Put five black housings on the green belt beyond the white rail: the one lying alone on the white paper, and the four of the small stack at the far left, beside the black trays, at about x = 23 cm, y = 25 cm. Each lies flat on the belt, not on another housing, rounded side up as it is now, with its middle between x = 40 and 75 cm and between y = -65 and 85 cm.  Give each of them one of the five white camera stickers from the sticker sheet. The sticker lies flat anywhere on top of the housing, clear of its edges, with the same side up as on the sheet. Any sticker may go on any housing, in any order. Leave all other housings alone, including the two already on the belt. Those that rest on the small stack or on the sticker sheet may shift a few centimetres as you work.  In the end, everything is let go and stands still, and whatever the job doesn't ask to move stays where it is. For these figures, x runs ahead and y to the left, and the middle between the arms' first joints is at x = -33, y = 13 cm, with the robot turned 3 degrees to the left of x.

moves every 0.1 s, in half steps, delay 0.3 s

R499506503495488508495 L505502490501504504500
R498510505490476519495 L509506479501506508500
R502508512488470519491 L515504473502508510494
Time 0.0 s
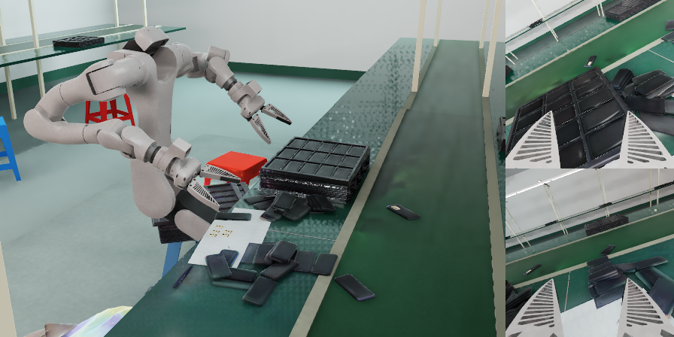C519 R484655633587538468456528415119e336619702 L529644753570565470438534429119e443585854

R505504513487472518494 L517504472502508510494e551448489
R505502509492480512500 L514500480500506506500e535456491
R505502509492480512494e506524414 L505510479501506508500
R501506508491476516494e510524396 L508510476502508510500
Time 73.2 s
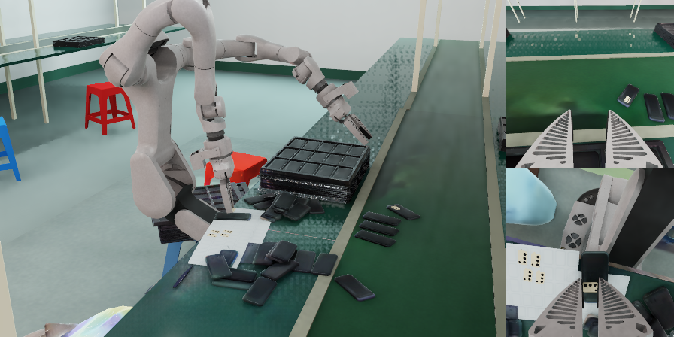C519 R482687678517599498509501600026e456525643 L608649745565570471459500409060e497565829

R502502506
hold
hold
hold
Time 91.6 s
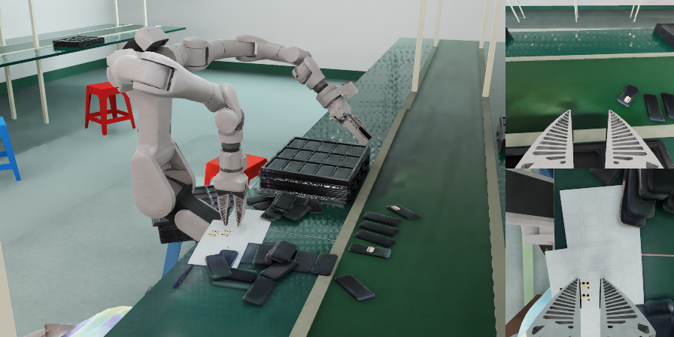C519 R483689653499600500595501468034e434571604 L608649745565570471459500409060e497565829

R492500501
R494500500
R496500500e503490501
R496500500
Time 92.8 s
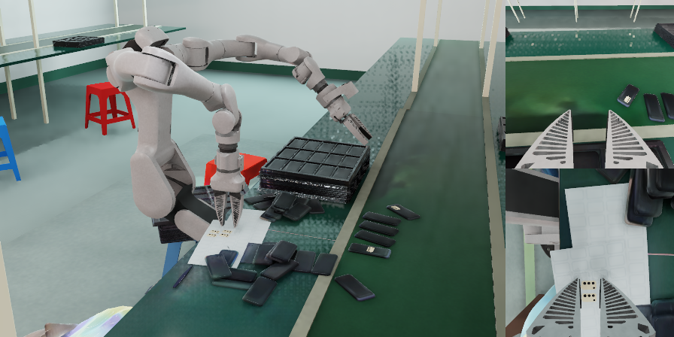C519 R481689654499600500595501468034e435568604 L608649745565570471459500409060e497565829

R499502498
R497504499
R499504498
R497506499
R497506499e503486503
R496508500e503484503
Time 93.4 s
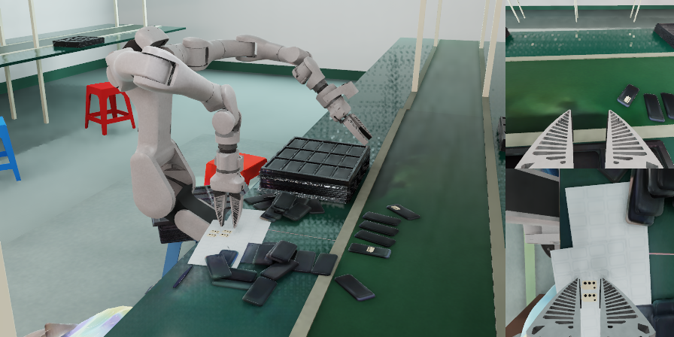C519 R481689654499600500595501468034e435567604 L608649745565570471459500409060e497565829

R504504500
R502508499
R498508501
R496510501
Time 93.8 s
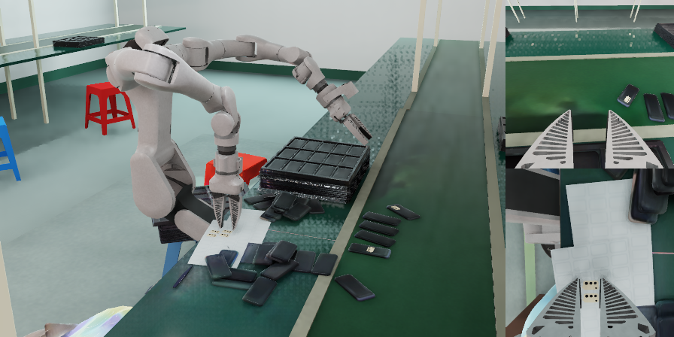C519 R481691653499600500595501468034e435566604 L608649745565570471459500409060e497565829

R498510501
R498510501
R498508501e505492502
R498506501e505490502
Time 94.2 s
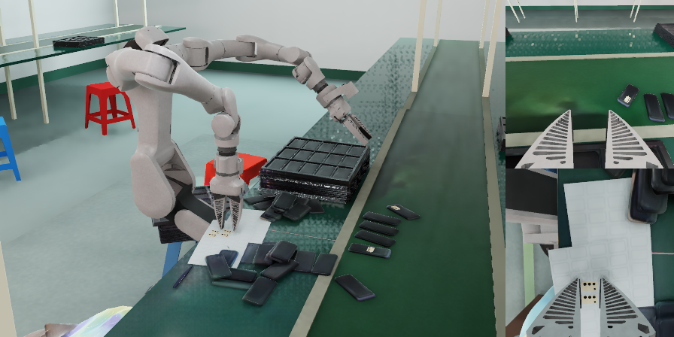C519 R481692653500600500595500468034e435566604 L608649745565570471459500409060e497565829

R503502501
R500502500500498500495
R500502500500498500495
R500502500500498500494
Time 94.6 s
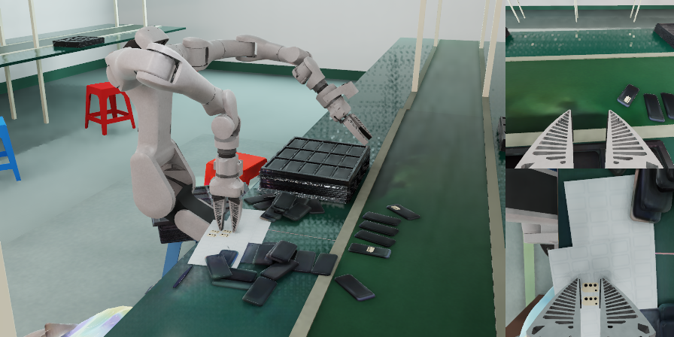C519 R480693653499600500595501468034e436566605 L608649745565570471459500409060e497565829

R500502500500500500494
R497502499500500500494
R499502498500500500494
R499502498500500500494
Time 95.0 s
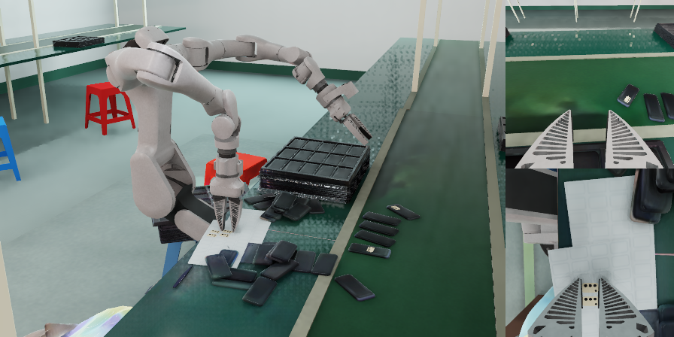C519 R481693654499600500595501468028e436565605 L608649745565570471459500409060e497565829

R498502501500498500495
R500500500500498500507
hold
hold
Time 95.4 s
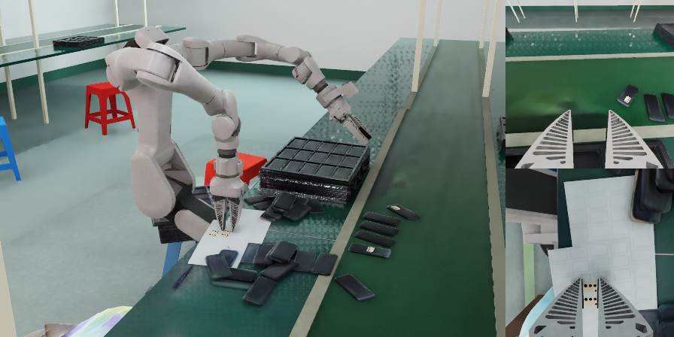C519 R481693654499600500595501468026e436565605 L608649745565570471459500409060e497565829

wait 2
R500498500494500502500
R500496500491500504500
R500498500487500505500
R497500499487500505500
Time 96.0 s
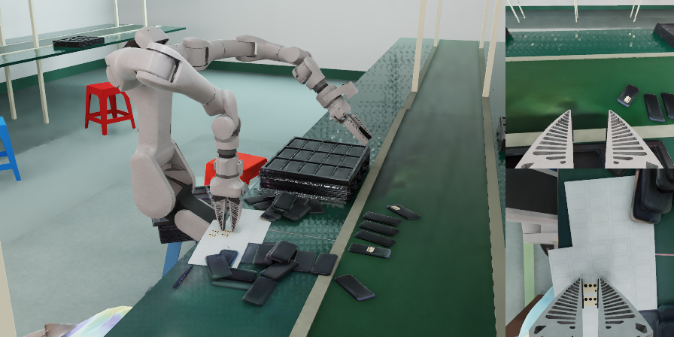C519 R481693653499600499595501469026e438566606 L608649745565570471459500409060e497565829

R497502499485500506500e556484536
R496500501485500506500e559476544
R506492500486498503500
R504490500488498502500
